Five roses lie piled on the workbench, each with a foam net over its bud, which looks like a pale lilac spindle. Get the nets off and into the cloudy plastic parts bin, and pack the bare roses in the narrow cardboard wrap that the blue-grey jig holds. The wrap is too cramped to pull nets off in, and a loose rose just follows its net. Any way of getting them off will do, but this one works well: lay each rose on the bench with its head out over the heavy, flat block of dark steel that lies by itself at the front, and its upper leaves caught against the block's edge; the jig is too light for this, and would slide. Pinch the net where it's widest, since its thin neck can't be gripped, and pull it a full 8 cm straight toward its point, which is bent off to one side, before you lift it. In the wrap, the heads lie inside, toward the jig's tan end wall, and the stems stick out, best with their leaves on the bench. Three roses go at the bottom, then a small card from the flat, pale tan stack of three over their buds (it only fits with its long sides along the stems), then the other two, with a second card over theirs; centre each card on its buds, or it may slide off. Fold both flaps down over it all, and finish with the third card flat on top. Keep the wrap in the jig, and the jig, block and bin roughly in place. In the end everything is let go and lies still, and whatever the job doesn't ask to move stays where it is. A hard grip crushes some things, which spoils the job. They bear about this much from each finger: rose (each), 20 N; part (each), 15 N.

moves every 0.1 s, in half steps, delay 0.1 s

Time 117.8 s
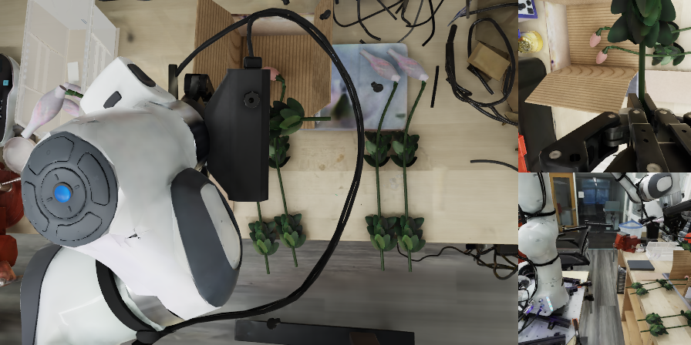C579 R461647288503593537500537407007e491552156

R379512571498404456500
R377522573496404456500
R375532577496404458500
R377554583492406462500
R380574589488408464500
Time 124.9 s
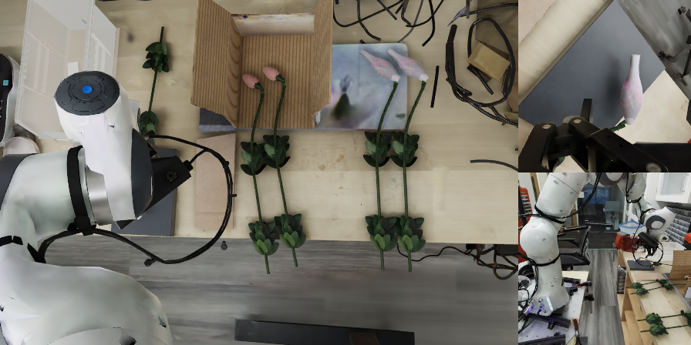C579 R408695264471592474432461438088e476575189

R496492500
R498492500
R498492502
R500492502
R502494502
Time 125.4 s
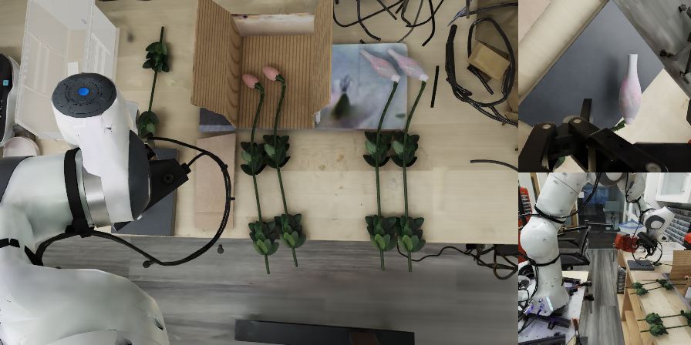C579 R408695264471592474431461439088e476575189

R502498502
hold
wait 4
R488522499
R478542499
R478544501
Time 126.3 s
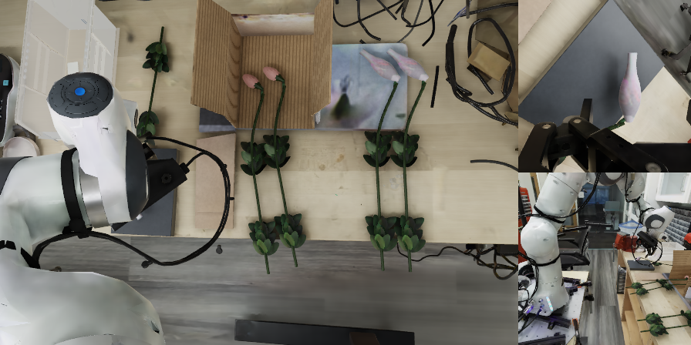C579 R408695264471592475430462439088e475575188

R474552505
R474552509
R474548511
R479538513
R481534513
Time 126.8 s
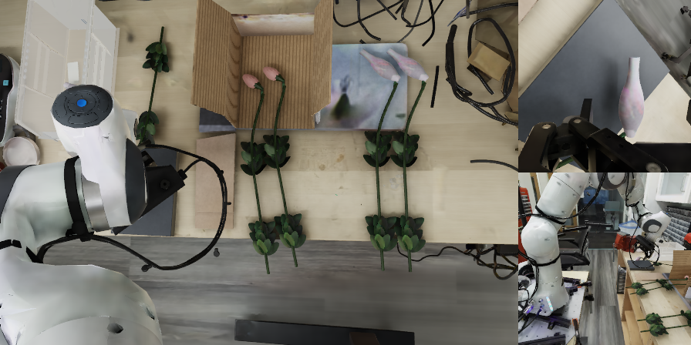C579 R404703262472592473430462439088e473578191

R483528513
R484528511
R482528511
R482526511
R482524511
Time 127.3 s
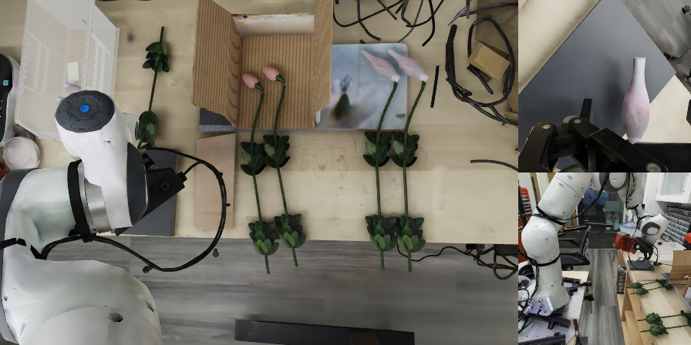C579 R403706262473592474430462439088e472580192

R484524511
R486518511
R486516511
R487512513
R487510513
